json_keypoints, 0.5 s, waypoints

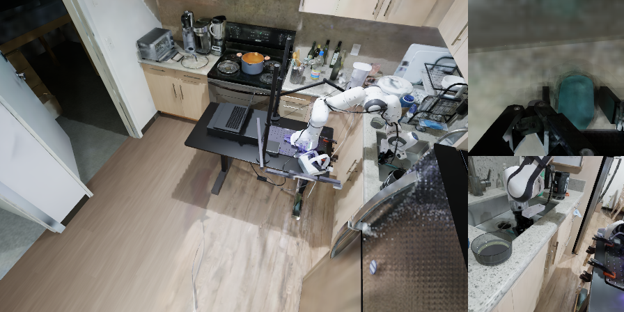R 560 32 -139, -28 3 -96, 13 99 -1, 56. Camera -202 -1420 1326, -19 61 -77, 95 30 0
{"arm": {"points": [593.8, 29.0, -24.2, 555.6, -5.4, -139.1, 565.2, 69.9, -139.7]}}

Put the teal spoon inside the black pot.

{"arm": {"points": [594.4, 30.2, -25.4, 562.4, 22.7, -141.4, 565.6, 45.7, -141.4]}}
